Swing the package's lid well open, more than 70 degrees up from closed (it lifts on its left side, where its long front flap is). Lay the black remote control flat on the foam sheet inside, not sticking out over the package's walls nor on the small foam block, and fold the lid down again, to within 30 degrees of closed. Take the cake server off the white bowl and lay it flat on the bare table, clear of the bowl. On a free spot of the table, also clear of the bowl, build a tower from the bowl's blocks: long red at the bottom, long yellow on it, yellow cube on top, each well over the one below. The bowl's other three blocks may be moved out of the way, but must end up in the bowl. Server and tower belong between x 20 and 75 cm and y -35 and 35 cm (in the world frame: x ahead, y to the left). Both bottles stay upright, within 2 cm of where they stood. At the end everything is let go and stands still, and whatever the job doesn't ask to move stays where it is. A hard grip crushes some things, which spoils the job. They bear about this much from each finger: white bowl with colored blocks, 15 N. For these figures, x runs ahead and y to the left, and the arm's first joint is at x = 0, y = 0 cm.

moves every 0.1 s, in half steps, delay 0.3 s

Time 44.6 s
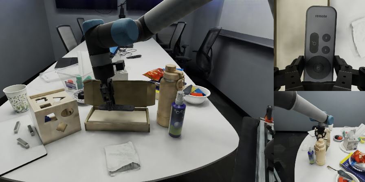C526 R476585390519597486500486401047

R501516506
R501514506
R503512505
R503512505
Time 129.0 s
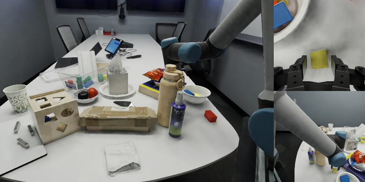C526 R555602433525597493488496401042

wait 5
R498482500
R494464501
R492434502500500500530
R491408504500500502530
R493420504500500502530
R495440503500500502530
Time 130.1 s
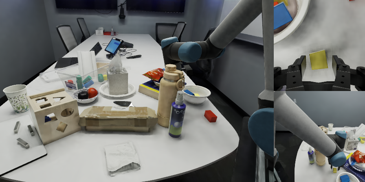C526 R555600433525597493489496401042

R496462501502500500521
R496478501502500500506
R498486500
R498490500
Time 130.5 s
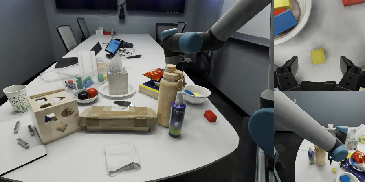C526 R554591434525597493489495401072

R499492502
R499496502
hold
hold
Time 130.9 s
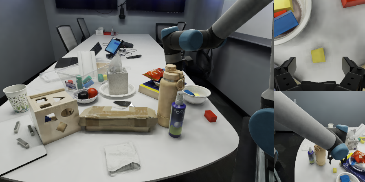C526 R554590433525597493489496401072

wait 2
R508502506500498502500
R526502520499496504500
R556500542500490508500
R590498562501484512500
R618498578502480516500
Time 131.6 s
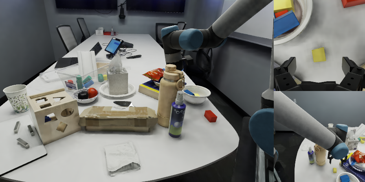C526 R554589434525597494489496401072

R638496585504476517500
R646494581506474517500
R639494569505476513500
R611496551506482509500
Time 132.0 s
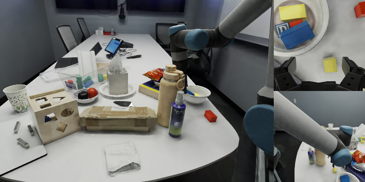C526 R565589442520598496496497400072

R578498532503488505500
R547500517503492503500
R526502506
R513502501
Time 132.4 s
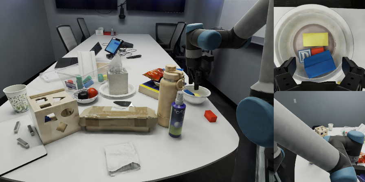C526 R580588451515599500505499400072

R506502499
R503502497
R503504497
R501502498
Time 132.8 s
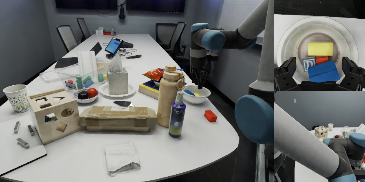C526 R583588452514599501507500400072

hold
hold
hold
hold
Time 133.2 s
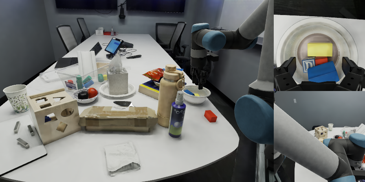C526 R583588452514599501507500400072

R500512500500502500488
R502524500500502500488
R504536499500502500488
R506544499
R506550499498500500495
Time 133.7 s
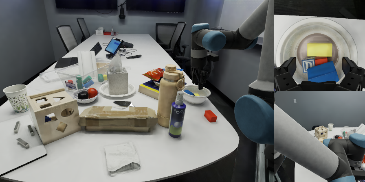C526 R583588452514599501507500400072

R506552499
R506554499
R506554499
R508554498
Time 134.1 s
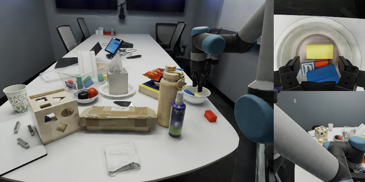C526 R584593452514599501507500400060

R508554498
R506544499
R506536499
R504530499
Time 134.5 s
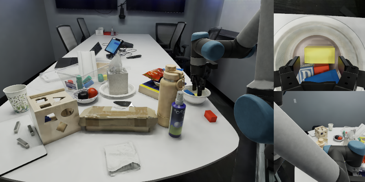C526 R585598452514599501507500400060

R504524499
R501518498
R501514498
R501510498500500500460
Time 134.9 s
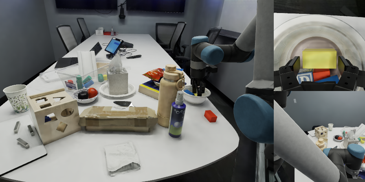C526 R585602452514599501507500400060

R501508498500500500460
R500508498500500500460
R500506498
R500504500498500499460
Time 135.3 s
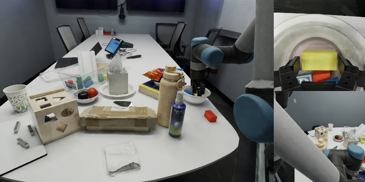C526 R585604452514599501507500400060

R499500496498500499460
R499500496498500499460
hold
hold
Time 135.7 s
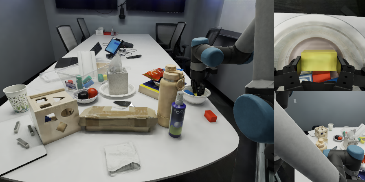C526 R585604452514599501507500400052

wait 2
R500484498
R500470498
R500434498
R498400500
R498392500
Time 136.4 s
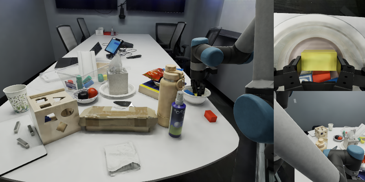C526 R585604451514599500507500400052

R498394500
R500406490502496500490
R499416480502492500490
R500438482502492500490
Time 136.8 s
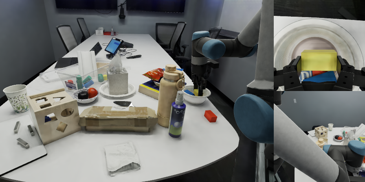C526 R586595451514599500507499400052

R499456486502494500490
R498474490
R499484494
R497490497
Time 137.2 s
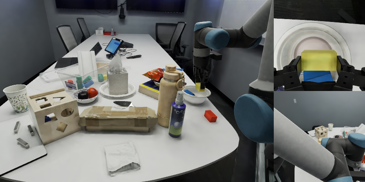C526 R586585449514599501509499400052

R497494497
R498496499
hold
hold
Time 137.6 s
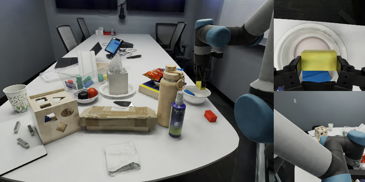C526 R586583448514599501510500400052

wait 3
R500502484
R501506438500498500490
R502516376500496500490
R504526316500494500490
R504538276500492500490
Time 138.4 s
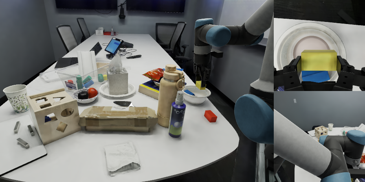C526 R585583447514599501510500401052

R505546270500492500490
R506544307500492500490
R504532365
R503522419
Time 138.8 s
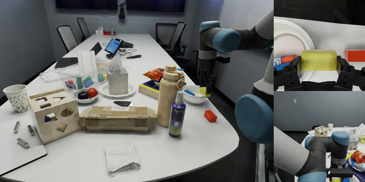C526 R586586425514599501513499401052

R502512458
R501506479
R502502491
hold
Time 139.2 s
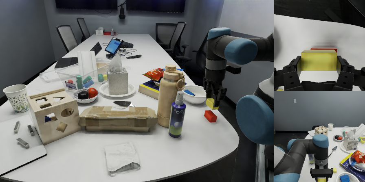C526 R586590409514599501515499401052

hold
hold
hold
hold
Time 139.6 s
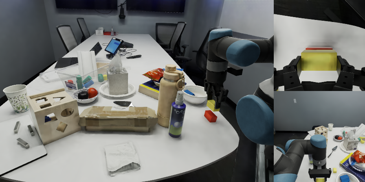C526 R586590408514599502515499401052

R499512502502502501490
R498524500
R498536499503504503490
R498536499
R498532499
R500526498
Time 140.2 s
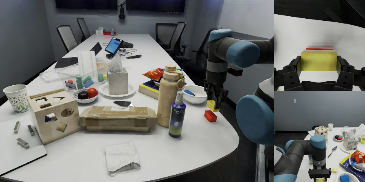C526 R586591408514599503515500401052

R500520498
R500518498
R500514498
R500510498
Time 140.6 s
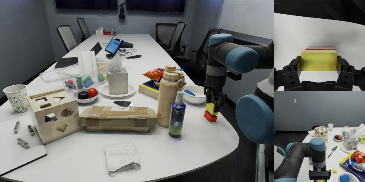C526 R586595408513599503514502401052

R500508498500500500516
R500504498500500500516
R500504500500500500516
R500502498498500500516
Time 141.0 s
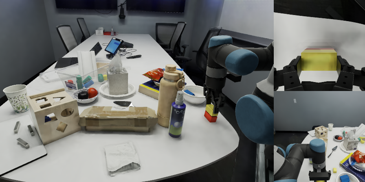C526 R586596408513599503514502401052

R500502498498500500516
hold
hold
hold
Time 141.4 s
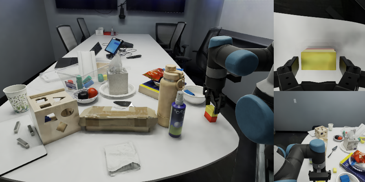C526 R586597408513599504514502401066

hold
hold
hold
hold
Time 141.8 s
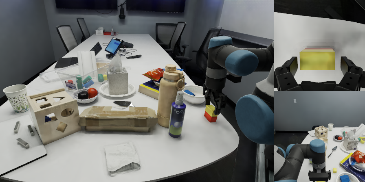C526 R586597408513599503514501401068

hold
R499484502
R499470502
R498438500502500500488
R496410501502500500488
R498420499502500500488
R498440499
R498464499500500500494
R498482499
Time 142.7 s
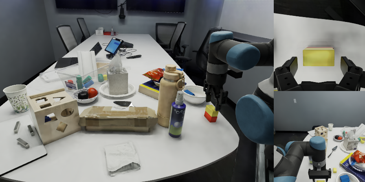C526 R586589408513599503514501401061

R498490499
R498494499
hold
hold
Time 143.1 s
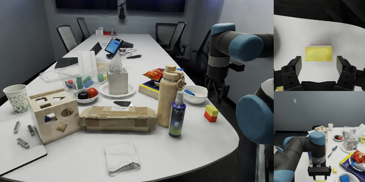C526 R586585408513599503514501401056

hold
hold
hold
hold
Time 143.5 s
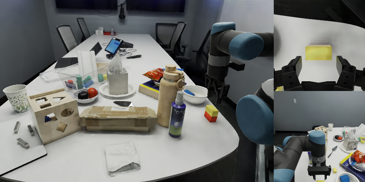C526 R585585408513599503514501401055

R491502515500504502500
R460504547501510506500
R417512590503520512500
R371526627502530518500
R335544648501536522500
R323558643499536521500
R345560616496530517500
R387548577497520513500
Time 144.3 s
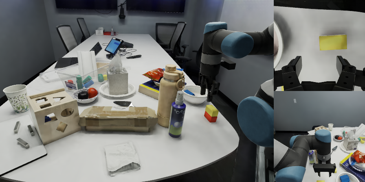C526 R577586417509600503507503400055

R431532546498512507500
R463520524499506504500
R482510511
R493506504
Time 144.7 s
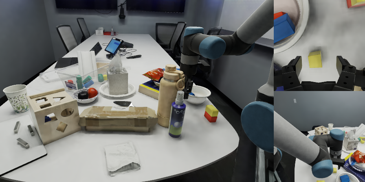C526 R558592432501600502493502400055

R497504503
hold
hold
hold
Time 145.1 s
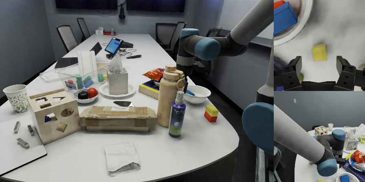C526 R556593433500600502492502400055

hold
hold
R501512498500494500488
R500524498500488500488
R500532498500482500488
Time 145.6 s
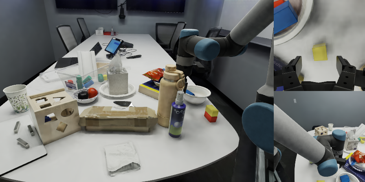C526 R555594434500600502492502400055

R501540496498484500490
R501546496498488500495
R501548496498492500500
R501548496
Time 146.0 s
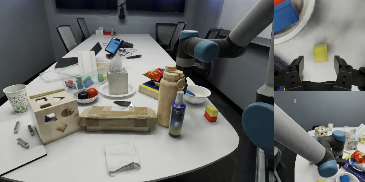C526 R555595434500600502496502400046

R503540495
R503534495
R503526495
R503522495
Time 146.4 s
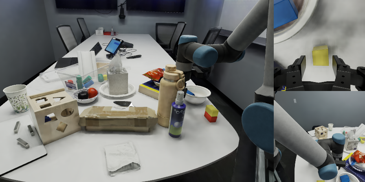C526 R555601434500600502500502400043

R503520495
R503516495
R503512495
R503508495500500498460
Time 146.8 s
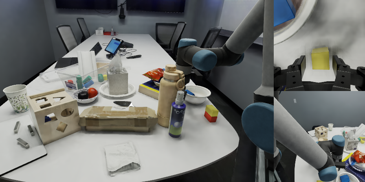C526 R555604434499600502500502400043

R503504495500500498460
R503504495500500498460
R503502495
R501500498500500500466
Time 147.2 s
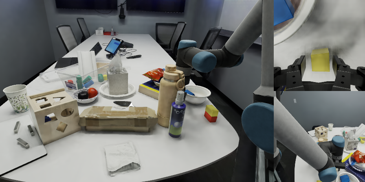C526 R555605434500600502500502400043

R500500498500500500475
R500500498500500500475
R500500498498500500475
hold
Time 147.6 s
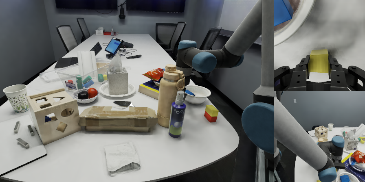C526 R555605434500600502500502400026

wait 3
R500490498
R500482498
R500456500
R500430502
R499436504
R499448506
R499464506
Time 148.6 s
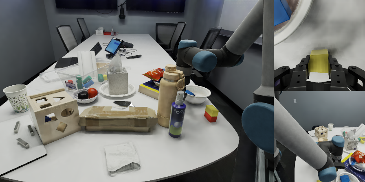C526 R555603433500600500500500400026

R498478507
R498484507
R498488507
R499494506
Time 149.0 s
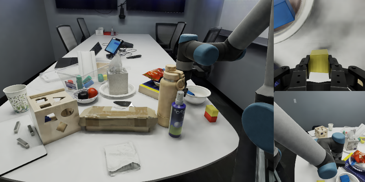C526 R556598432500600500500500400026

R499498504
hold
hold
hold
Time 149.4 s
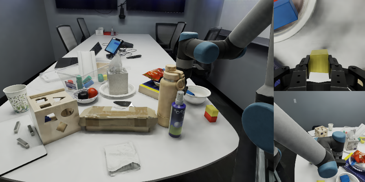C526 R555596433500600501500501400026

hold
hold
R501504498
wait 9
R511492495
R539474482502496500490
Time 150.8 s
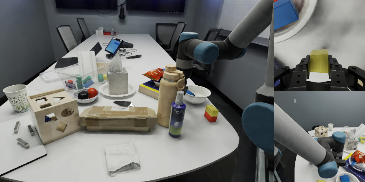C526 R555597433500600501500501400026

R579452460502492500490
R618432434502486500490
R645422404500482500490
R654426382500480500490
R645440369500480500490
R622458375500482500490
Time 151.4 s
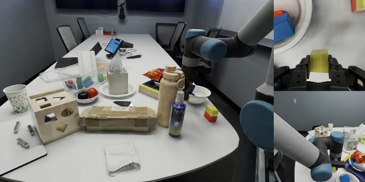C526 R566591428500600501504501400026

R588474398500486502490
R555486431500492502490
R531494459
R515496478
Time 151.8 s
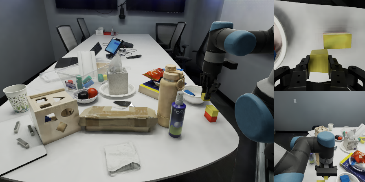C526 R583584413500600501512501401026

R506498490
R503498495
hold
hold
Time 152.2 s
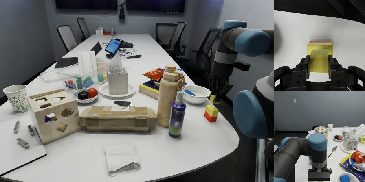C526 R587583408500600501514501401026

hold
hold
hold
hold
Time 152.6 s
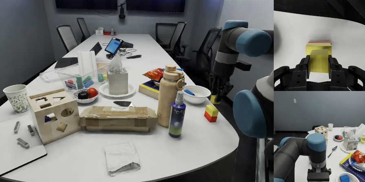C526 R587583408499600501514501401026

R498512500502498500490
R499524502
R497534503502496501490
R497540503
R496534501502496501490
R498528500
R498522500
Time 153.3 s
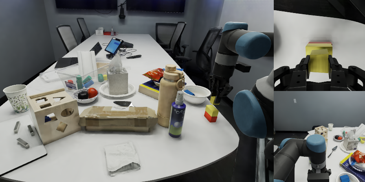C526 R587585408499600502515502401026

R500518500
R500518502
R500514502
R500510502
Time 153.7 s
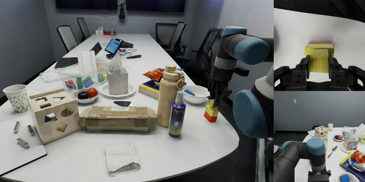C526 R586589408499600503516503401026

R500506500500500500515
R500504500500500500515
R500502500500500500515
R500500500500500500515
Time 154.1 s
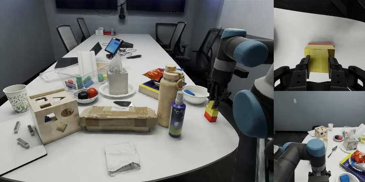C526 R586590408499600503516503401026

R500500500500500500515
hold
hold
hold
